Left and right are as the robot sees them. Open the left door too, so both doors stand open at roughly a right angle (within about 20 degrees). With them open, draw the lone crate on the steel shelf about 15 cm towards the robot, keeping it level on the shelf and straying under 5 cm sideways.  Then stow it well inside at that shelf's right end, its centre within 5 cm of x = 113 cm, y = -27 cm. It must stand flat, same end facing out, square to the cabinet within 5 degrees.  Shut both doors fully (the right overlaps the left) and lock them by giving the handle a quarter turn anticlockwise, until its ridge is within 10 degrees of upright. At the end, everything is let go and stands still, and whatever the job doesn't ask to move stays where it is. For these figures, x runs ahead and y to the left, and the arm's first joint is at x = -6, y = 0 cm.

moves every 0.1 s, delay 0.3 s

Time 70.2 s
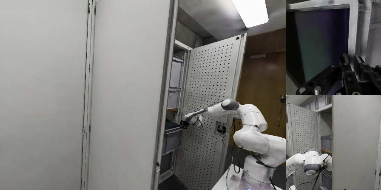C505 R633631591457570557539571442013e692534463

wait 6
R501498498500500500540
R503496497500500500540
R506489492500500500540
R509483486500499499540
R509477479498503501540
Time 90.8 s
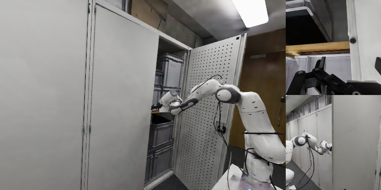C505 R534568543465562570410499456088e635503421

R488493507
R491493503
R492493502
R493494501
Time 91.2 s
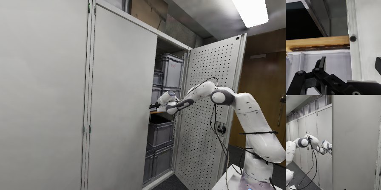C505 R531567548464561570411499455088e633506425

R494494502
R495496501
R497498501
hold
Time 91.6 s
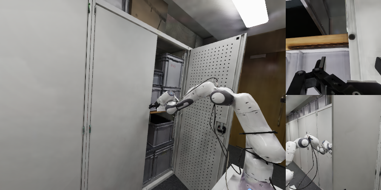C505 R530567548463561570411499454088e632507425

hold
hold
hold
R504498494499500499500
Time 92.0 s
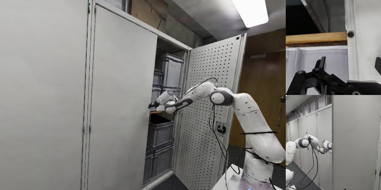C505 R529566549463561570411500454088e632507426

R508496488497500498500
R521489474494499497500
R534482461491498495500
R554473450489496494500
R570467443487494492500
R583463444487492492500
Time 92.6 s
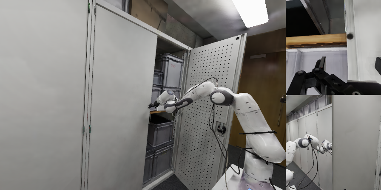C505 R530566547465564568411500454088e634506424

R590462447487490491500
R593463451488489491500
R593465454489489492500
R592466457489489492500
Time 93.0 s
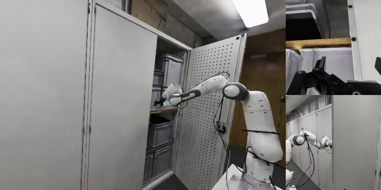C505 R545555537466574558414501449088e647496417

R591466459490489492500
R591467463491490494500
R590467465492491495500
R590470467495494498500
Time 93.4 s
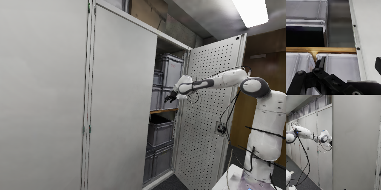C505 R569543527467583545420502439088e663488404

R589472468498497500500
R590476468502501503500
R590478467505503506500
R592481466507504507500
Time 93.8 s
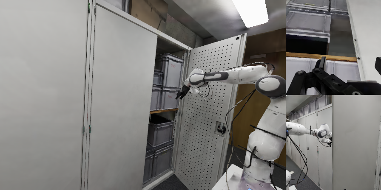C505 R594531519469588536427501432088e677487393

R594482465508505507500e555526431
R595483465509506507500e550531431
R594484466509506507500
R592485467509506507500
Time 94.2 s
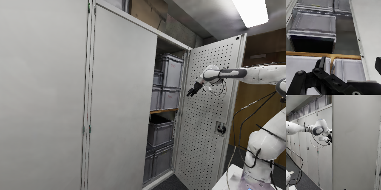C505 R618520513464584540426500433088e691489379

R590485468509506507500
R589486468509506507500
R588486469509506507500
R588490468509507506500
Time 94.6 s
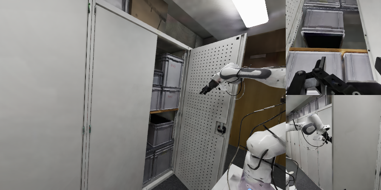C505 R645511505460577549423500437088e702497362

R587493468509508506500
R586500465509510506500
R585505463510512506500
R584510463510513506500
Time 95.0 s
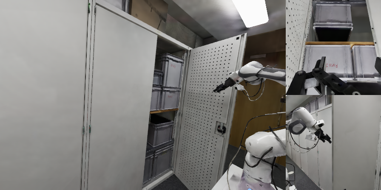C505 R671503496458569559419501441088e708508349

R582513464510513507500
R577514475510512507500
R573515487511510506500
R560514508510507505500
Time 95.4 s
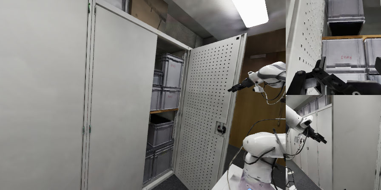C505 R697499486461560570413501451088e709519337

R549513525509504505500
R533512530506502503500
R522510531504501502500
R514508524
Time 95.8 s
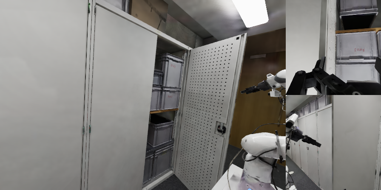C505 R720500481464549580409501459088e710528330

R511507518
R510507513
R509508511
R509508511
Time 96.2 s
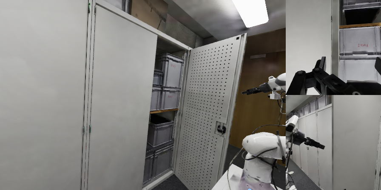C505 R723501486462545581409500458088e714529332

R506508510
R503506507
R500503504
hold
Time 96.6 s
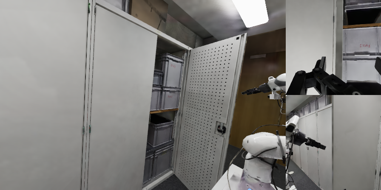C505 R725501487464545582409501459088e715528333

hold
R499500498
R499500498
R499500498
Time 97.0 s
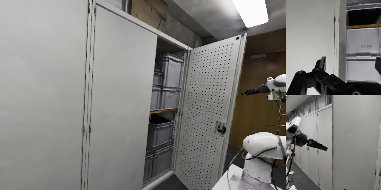C505 R726503489464545582409501459088e716528334

R499500498
R499500498
R499500498
R499500498
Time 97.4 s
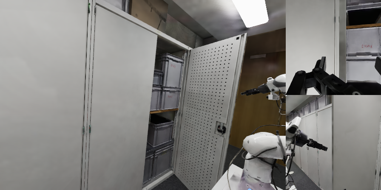C505 R726503489464545582408500460088e716528334

R499500498
R499500498
R499500498
R499500498
R499500498
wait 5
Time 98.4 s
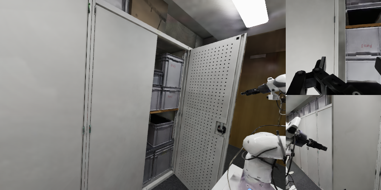C505 R726503488464545582409500460088e716528334

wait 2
R497500505
R493500509
R487500519
R482500529
R478499537
R477499542
R477499535499498500500
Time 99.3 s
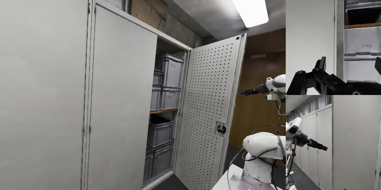C505 R724503490464545582408500460088e716528334

R479499527
R482498514
R485497505499498501500
R482497497
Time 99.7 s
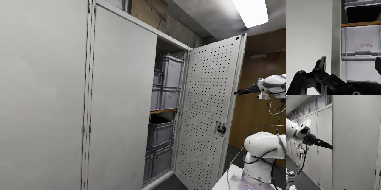C505 R716503499464545582409501459088e718524339

R477497493499496501500
R468498487499494501500
R461499482499493501500
R453500476499490501500
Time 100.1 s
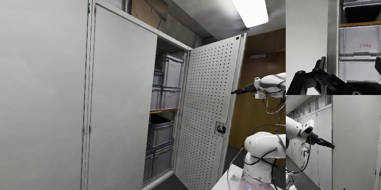C505 R712503500463546581409501458088e718522340

R446500472499488501500
R438500468498484502500
R433500467497481502500
R425500467497479501500
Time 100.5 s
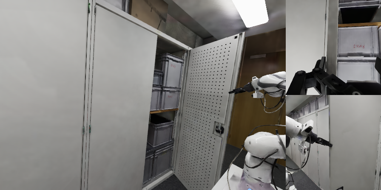C505 R703503497461546579411502455088e717524338

R419499468497478501500
R410499471497479501500
R403499474496481501500
R396499480495485500500
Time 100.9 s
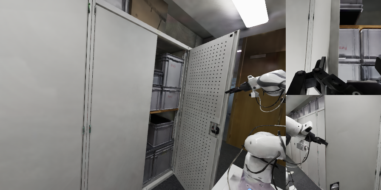C505 R683503488450549571419503441088e718527337

R391499485495489499500
R390499495495492498500
R390499504494495498500
R393499514494495497500
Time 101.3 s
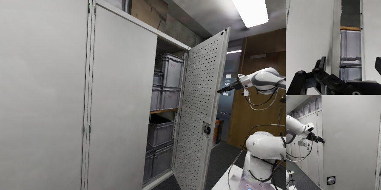C505 R659503482442552563428502431088e721527339

R394498522493495496500
R396495529492494495500
R396492535492493495500
R396491542492492495500
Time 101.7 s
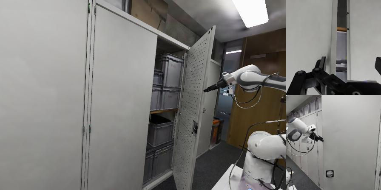C505 R628505480441556558432502427088e717516347

R395492547492492495500
R395500552494491496500
R395508556495490498500
R398524560497488500500
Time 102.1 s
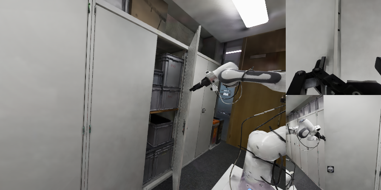C505 R597506488442564550437502423088e704498365

R402536564500486501500
R409547567502485503500
R415552569504485504500
R424551567505486505500
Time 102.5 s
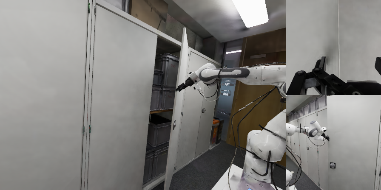C505 R573511499439567543442500418088e688489383

R431547565505486505500
R438538560506487504500
R443531557506488504500
R448522549505489504500
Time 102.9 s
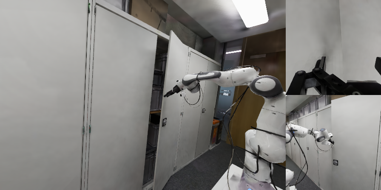C505 R552530517432565534453497412088e667488401

R454516544504490504500
R461509537504491503500
R466504530503492503500
R471500521503493503500
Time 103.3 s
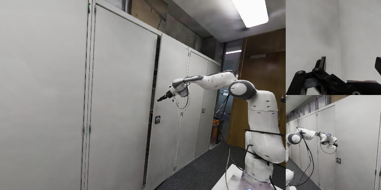C505 R540542532427562531460498408088e649494414

R475497514502494503500
R479495507502494503500
R482494503502494503500
R485493500501494502500
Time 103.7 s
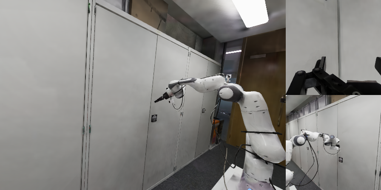C505 R534546541426561530462499407088e641499421

R486493498501495502500
R487494498501495502500
R487495498501495502500
R489497499501496502500
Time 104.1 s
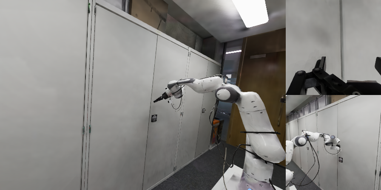C505 R533546542426560529463500407088e639501423

R493498500501497501500
R496500501
R499500500
hold
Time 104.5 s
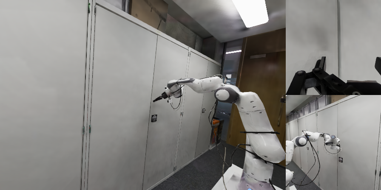C505 R530545542424559527467500406088e638502423

hold
hold
hold
hold
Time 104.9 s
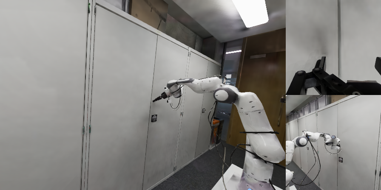C505 R529545542423559527467500405088e638502424

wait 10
R504501497498502503460
R507503496496504505460
R517508493490508512464
R525513491486512517474
R534523491480515523483
R540530490475517526492
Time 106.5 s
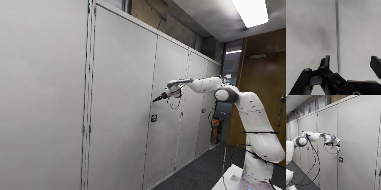C505 R530545542422556526466495406070e639502424

R539544498471517527500
R536554505468516527500
R532562511466514527500
R528566518465513527500
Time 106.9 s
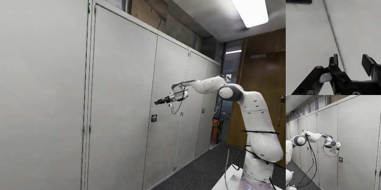C505 R539553540412539528457461419048e644499423

R525569523464512527500
R523571526463512528500
R520570526463512528500
R518569526463511528500
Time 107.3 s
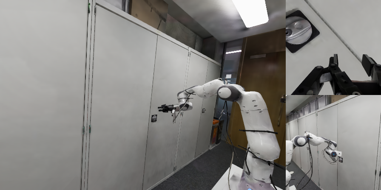C505 R547568542407524529463429441048e646500427

R512558522466509525500
R506548518470506522500
R500533514477504516500
R497522511483502512500
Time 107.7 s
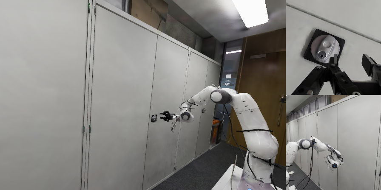C505 R554587548407508535482405474048e644508437

R496512510488501507500
R496508509492500504500
R498506509495500502500
R498507508496500501500
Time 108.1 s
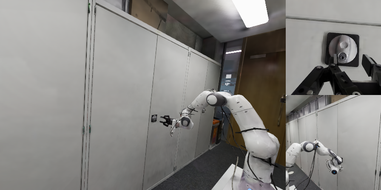C505 R556597550408500539498400495048e643514444

R499508508496500501500
R499509507496500501500
R499509507497500501500
R499507505
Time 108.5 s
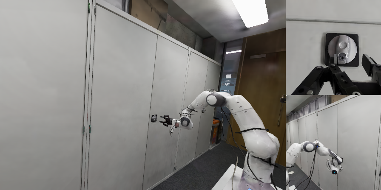C505 R555596551408499539499400497048e643514444

R499504503
hold
hold
R500498499
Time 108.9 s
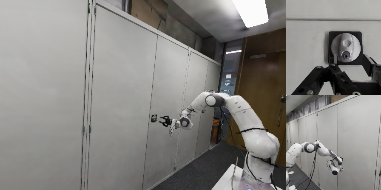C505 R555599553408500539500400500048e642516446

R500498498
R501499498
R501499498
R501499498
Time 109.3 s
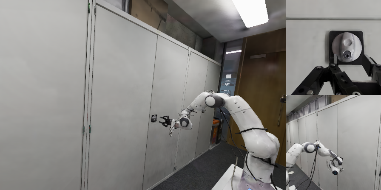C505 R555599553408500539500400500048e642516446

R501499498
R501499498
R501499498
R501499498
R501499498
R501499498
R501499498
R501499498
R501499498
R498499499500500499495
R494499500500500499495
R485498502
R476498504
R471499507
R469501510
R473504513
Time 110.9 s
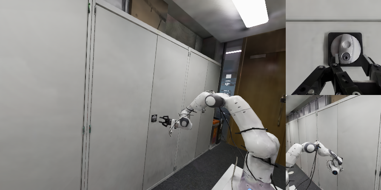C505 R553598552408499538501400500043e642516446

R478508514
R483510515
R487511514
R490511513
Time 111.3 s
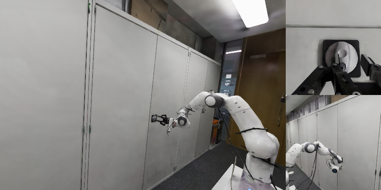C505 R547595552407499537501400499043e641517445

R491510511
R492509510
R492507508
R494505506
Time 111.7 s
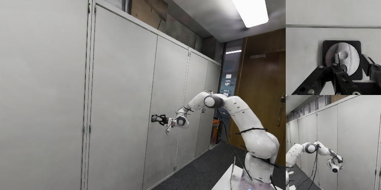C505 R545596553407499538501400499043e639519446

R497502504
R500500503
R502499501
R503499500
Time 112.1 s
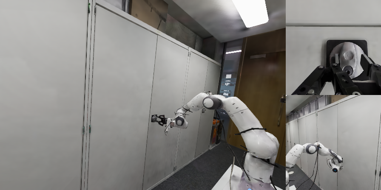C505 R543598555408500539500400500043e638520447

R502499499
R501499498
R500499497
R500499497
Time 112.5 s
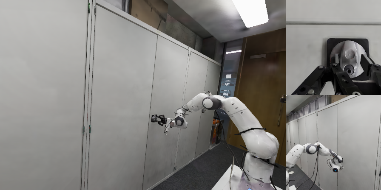C505 R543598556408500539500400500043e638521447

R501499498
R502499498
R502499499
R502499498
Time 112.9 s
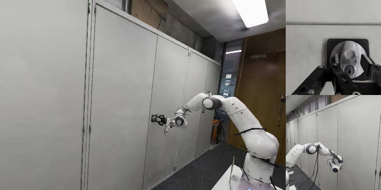C505 R543598556408500539500400500043e638521447

R501499498
R501499498
R501499498
R501499498
R501498498
R501498498
R501497499
R500498499
hold
R500500499500500501460
R499500501500500500460
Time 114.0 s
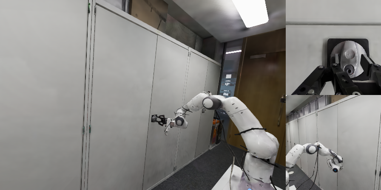C505 R543598556408501539499400500043e638521447

R499500501500500501460
R499500501500500500470
R499500501500500500472
R499500501500500500472
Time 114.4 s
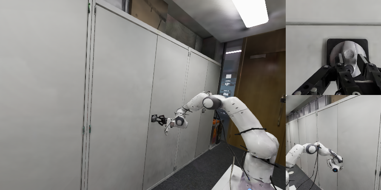C505 R543598555408501539499400500028e638520447

R499500501500500500472
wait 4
R492500510
R491500512
R490500513502500498490
R491500512503500496490
R491500511508500490490
R492500511512500484490
R493500510516500479490
R493500509518500476490
R494500508519500475490
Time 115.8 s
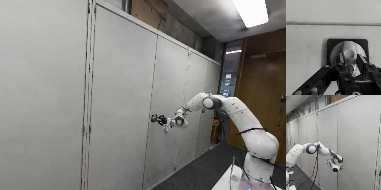C505 R543598556408502539497400498028e638520446

R494500507519500475490
R495500507519500475490
R494500508519500475490
R494500508519500475490
